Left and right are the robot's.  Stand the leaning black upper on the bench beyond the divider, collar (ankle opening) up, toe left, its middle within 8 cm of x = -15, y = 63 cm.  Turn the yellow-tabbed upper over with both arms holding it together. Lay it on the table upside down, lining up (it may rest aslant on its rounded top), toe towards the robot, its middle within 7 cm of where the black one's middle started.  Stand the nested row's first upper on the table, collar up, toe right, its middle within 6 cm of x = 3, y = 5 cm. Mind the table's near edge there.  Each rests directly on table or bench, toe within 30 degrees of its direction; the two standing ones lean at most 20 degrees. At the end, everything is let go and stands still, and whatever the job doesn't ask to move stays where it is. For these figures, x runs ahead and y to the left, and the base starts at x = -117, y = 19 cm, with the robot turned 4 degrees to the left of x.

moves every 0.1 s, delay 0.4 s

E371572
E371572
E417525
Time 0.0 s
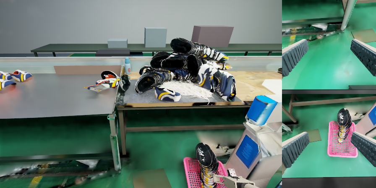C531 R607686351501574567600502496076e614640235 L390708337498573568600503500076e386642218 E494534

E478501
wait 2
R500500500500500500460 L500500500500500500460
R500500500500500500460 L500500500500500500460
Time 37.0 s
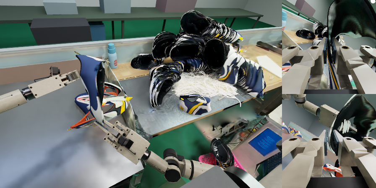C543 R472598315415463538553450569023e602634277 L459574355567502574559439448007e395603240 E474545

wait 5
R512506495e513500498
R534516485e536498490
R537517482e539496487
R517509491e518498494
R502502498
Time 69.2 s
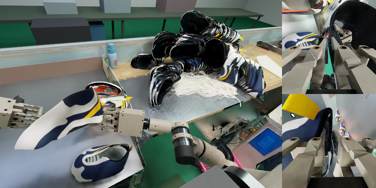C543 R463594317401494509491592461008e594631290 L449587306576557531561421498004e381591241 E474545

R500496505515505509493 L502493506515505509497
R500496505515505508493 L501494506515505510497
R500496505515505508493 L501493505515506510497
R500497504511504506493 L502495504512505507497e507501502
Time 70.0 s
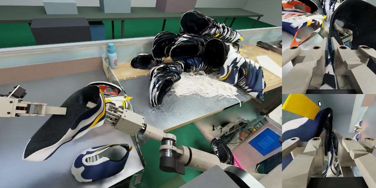C543 R464587322409462514463593507008e596632287 L450582311565560547576451457003e382588244 E474545

hold
hold
hold
hold
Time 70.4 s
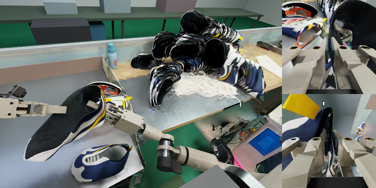C543 R464587322410460513461591511008e595632287 L450581311565559548576454455003e384589244 E474545

hold
R499501499500500500518
R499501499500500500518
R499502500500500499513
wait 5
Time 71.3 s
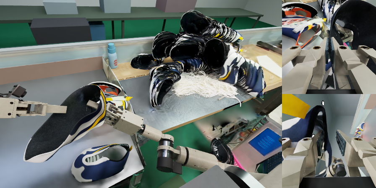C543 R464587322409460513461592510024e597632287 L450581311565559548576454454003e384589244 E474545

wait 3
R514506499e513501497
R538516496e539502492
R540518495e542500492
R518510497e519499496
R503503499
hold
hold
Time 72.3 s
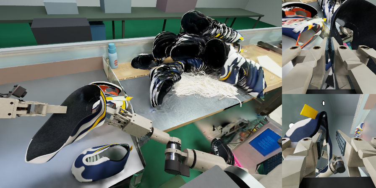C543 R476592321409460513461592511024e604632285 L451581311565559548576454454003e384589244 E474545

hold
L500500504500499499498e500500500
L498498513501495498498e502502500
L496497523501490496498e504505499
L494495531502487493498e505508498
L491493537504484492498e506511497
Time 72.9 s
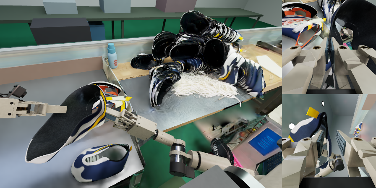C543 R477592320409460513462592510024e608632284 L450581313564558550577453456003e385590244 E474545

L488492540506483492498e507512497
L486489540507483491498e508513496
L485487537508483491498e509513496
L485485533510484492498e509513496
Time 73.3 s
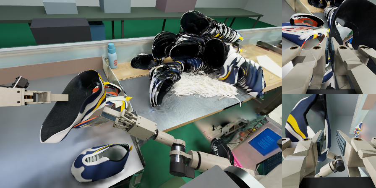C543 R477592320409460513462592510024e608632284 L447578326558550564579448469003e386592243 E474545

L486483528510486492497e509513496
L488482521510489494497e509511496
L491483515510491495497e508510496
L494486511508493496497e506508496
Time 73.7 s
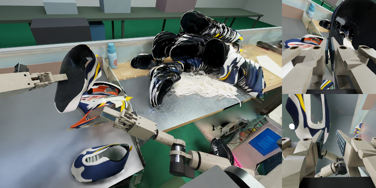C543 R477592320409460513462592510024e608632284 L440571343544532584578440482003e390598242 E474545

L496490507506496497497e504505498
L498494503504498498497e503504498
Le502501500
hold
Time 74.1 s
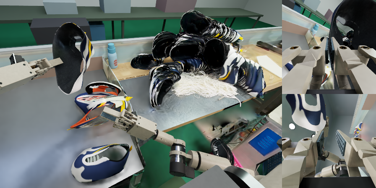C543 R477592320409460513462592510024e608632284 L435563351532515593575436484003e393602240 E474545

hold
hold
hold
L499501501500499501497e500499501
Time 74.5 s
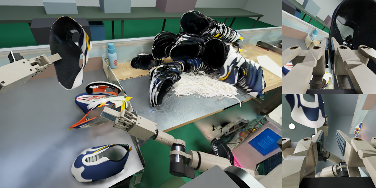C543 R477592320409460513462592510024e608632284 L435561352530511595575436484003e394603240 E474545

L496504504500497503497e502500501
L492508508500495504497e504502500
L489511512501493506497e506503500
L487512513502491509497e507504499
L486513512502489511497e508504499
L487512511503489512497e509504499
L490509510504490514497e510505499
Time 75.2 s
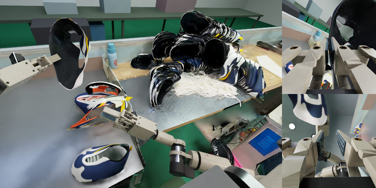C543 R477592320409460513462592510024e608632284 L431564355523512597580441489003e396604240 E474545

L493506508505490515497e511504499
L498503505506491516497e511504499
L503501503506492517497e511504499
L507498501506494516497e511503499
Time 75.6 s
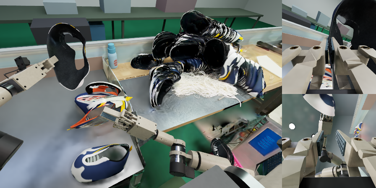C543 R477592320409460513462592510024e608632284 L425569360504510599591458501003e400606239 E474545

L512496499506495515497e510503499
L514496498506496515497e510503499
L515495498506498513497e508503498
L515496498505498511497e507502499
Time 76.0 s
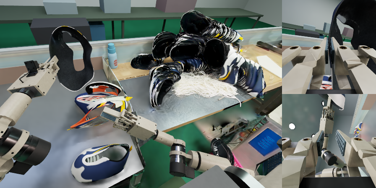C543 R477592320409460513462592510024e608632284 L426568361490499600598481509003e404607239 E474545

L512497497503499508497e505501500
L507498498502500504497e502501500
L503499499e501500500
hold
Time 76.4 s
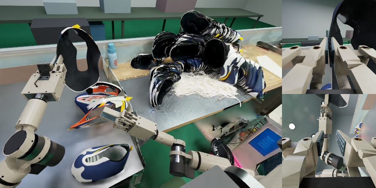C543 R477592320409460513462592510024e608632284 L433566360487487598599502513003e408609238 E474545

hold
hold
hold
R497501499e498500501
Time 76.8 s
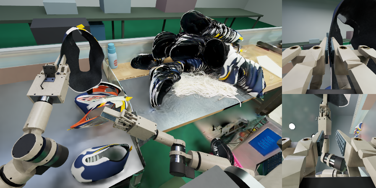C543 R477592320409460513462592510024e608632285 L434566360487486598599504513003e409609238 E474545

R490503495502499497500e495500503
R482506490504498493500e491499505
R477509488505498490500e488499508
R473511488507499487500e485498510
R472512492508500486500e482497511
R474511497509502486500e481496512
R477508503510505486500e480495512
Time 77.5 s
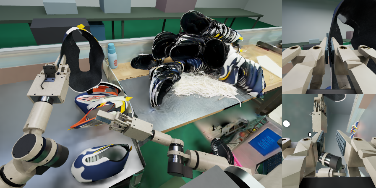C543 R469596317405470510471595515024e604632287 L434566360487486598599504513003e409609238 E474545

R482504510510508487500e480494513
R486500516509510489500e480493512
R491494520509511492500e481493512
R496488522509512494500e483493511
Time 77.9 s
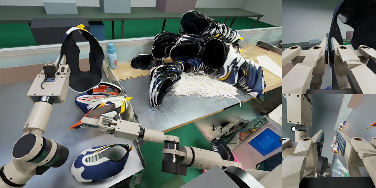C543 R457602316401494513498595531024e595630292 L434566360487486598599504513003e409609238 E474545

R499486521507512496500e484493509
R501485518505510498500e487494507
R502487513504507499500e490495505
R502492507502504500500e495497503
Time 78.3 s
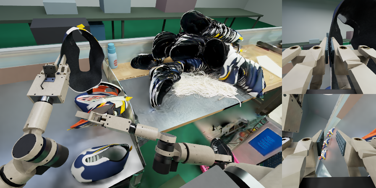C543 R454599326405503531516589542024e588627297 L434566360487486598599504513003e409609238 E474545

R500497502e498499501
hold
hold
hold
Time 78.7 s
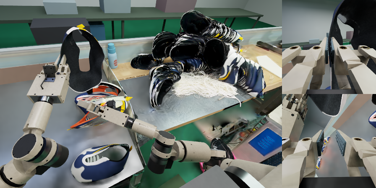C543 R455595331408503540522587544024e584625299 L434566360487486598599504513003e409609238 E474545

hold
R499502501500501499500e498499500
R497508504499504497500e492498500
R494513508499508495500e485496499
R494516510499511494500e480494499
R496514511499514494500e476492498
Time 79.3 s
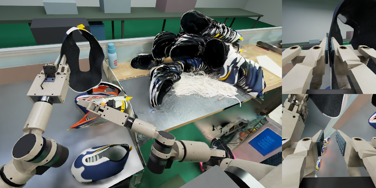C543 R454595331409503541522587544024e582625299 L434566360487486598599504513003e409609238 E474545

R499509512501516494500e473491496
R504502510502517496500e472489495
R509494509503518499500e473488495
R512486507505518501500e474488494
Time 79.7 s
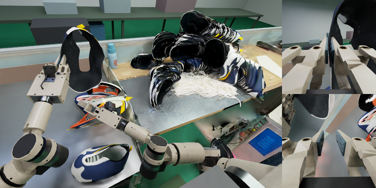C543 R453602336418512556538585537024e575622298 L434566360487486598599504513003e409609238 E474545

R514482503505516502500e477488493
R513481500505513503500e481490494
R511484499504510503500e486492495
R507490498502506502500e492495497
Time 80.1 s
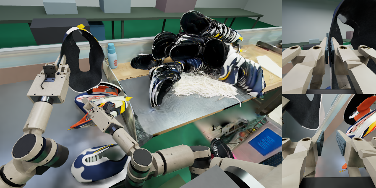C543 R457600341438511578550582528024e564618296 L434566360487486598599504513003e409609238 E474545

R502496499e497498499
hold
hold
hold
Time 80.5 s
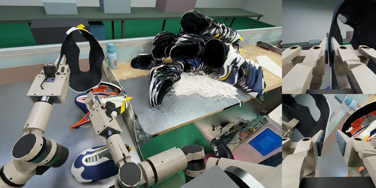C543 R462593341451504587551583524024e557614294 L434566360487486598599504513003e409609238 E474545

hold
R492499511500499502500e500497507
R480495533498496505500e499490518
R481494537496496505500e500489519
R494497518e499494509
R500499503
hold
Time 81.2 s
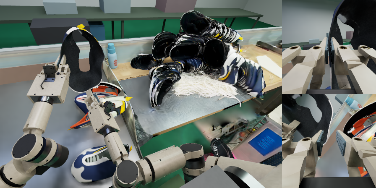C543 R457592349448504585545586524024e556612297 L434566360487486598599504513003e409609238 E474545

hold
hold
R500500500500500500476
R500500500500500500476
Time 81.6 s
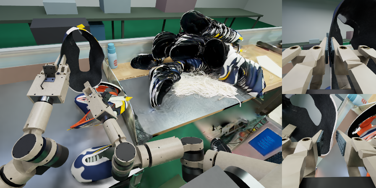C543 R456591352447504585544586524024e556611300 L434566360487486598599504513003e409609238 E474545

R500500500500500500487
R499499500500500500493
R499499500500500500493
R500499500501500500493
R500500499
